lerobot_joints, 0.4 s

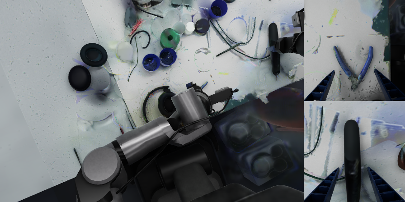R joints -56 -79 93 -73 84 -32 115, 351 -488 30, 17 -5 -98, -26 -97 1, 60. L joints -61 17 -79 -86 -125 -55 -86, 271 -123 31, 2 -40 -92, -100 -5 0, 87. Camera 357 104 843, -4 -7 -100, -34 -94 7
{"right_j1.pos": -55.9, "right_j2.pos": -79.2, "right_j3.pos": 93.0, "right_j4.pos": -73.0, "right_j5.pos": 83.8, "right_j6.pos": -32.3, "right_j7.pos": 114.7, "right_grip.pos": 60, "left_j1.pos": -60.8, "left_j2.pos": 16.7, "left_j3.pos": -78.6, "left_j4.pos": -85.7, "left_j5.pos": -125.2, "left_j6.pos": -54.8, "left_j7.pos": -85.9, "left_grip.pos": 86}

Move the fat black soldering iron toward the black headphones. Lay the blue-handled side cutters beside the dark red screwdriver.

{"right_j1.pos": -54.7, "right_j2.pos": -76.9, "right_j3.pos": 92.9, "right_j4.pos": -70.2, "right_j5.pos": 82.9, "right_j6.pos": -31.3, "right_j7.pos": 113.4, "right_grip.pos": 59, "left_j1.pos": -60.9, "left_j2.pos": 15.7, "left_j3.pos": -81.2, "left_j4.pos": -82.3, "left_j5.pos": -124.6, "left_j6.pos": -51.3, "left_j7.pos": -85.4, "left_grip.pos": 87}
